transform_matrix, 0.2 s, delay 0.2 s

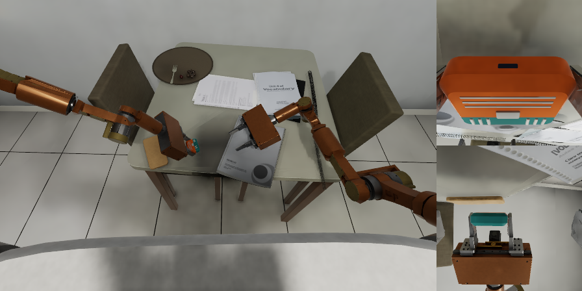R 530 -72 73, -26 86 -43, -96 -29 0, 69. L 510 105 65, 14 -49 -86, 96 29 -1, 59. Base. Head 0 56. Camera 76 3 736, 55 -1 -84, -2 -100 0
right matrix: 0.123 -0.958 -0.259 0.530 -0.414 -0.287 0.864 -0.072 -0.902 0.001 -0.432 0.073; gripper: 0.069
left matrix: -0.251 0.958 0.142 0.510 0.821 0.288 -0.493 0.105 -0.513 -0.007 -0.858 0.065; gripper: 0.059
base: 0.000 0.000 0.000
head: 0.000 0.978

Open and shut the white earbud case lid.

right matrix: 0.192 -0.957 -0.216 0.533 -0.631 -0.289 0.720 -0.126 -0.752 -0.002 -0.659 0.073; gripper: 0.057
left matrix: -0.261 0.956 0.133 0.511 0.831 0.293 -0.473 0.148 -0.491 -0.013 -0.871 0.064; gripper: 0.018
base: 0.000 0.000 -0.001
head: 0.000 0.977
